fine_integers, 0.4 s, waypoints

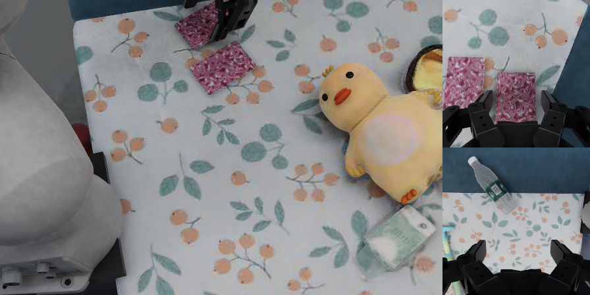R 328 -260 316, 1 0 -100, -100 2 -1, 85. L 245 515 23, -36 -14 -92, -36 93 0, 65. Camera 153 -8 769, 8 38 -92, 97 -23 -1
32750,-25960,31642,-21953,22335,-96,8492,24548,51502,2289,5054,-27022,1010,6508

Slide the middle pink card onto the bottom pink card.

32750,-25960,31642,-21953,22335,-96,8494,24641,51203,2980,5044,-27027,1070,6505
